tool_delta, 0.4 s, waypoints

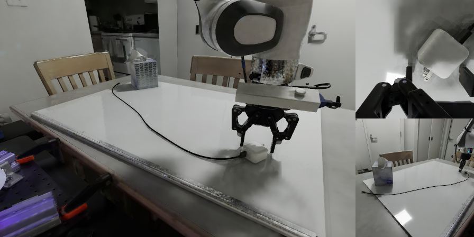R 195 281 415, 0 100 0, -92 0 40, 66. Camera 302, 0 44 90, 100 1 0

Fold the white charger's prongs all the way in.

R501501500500500500460
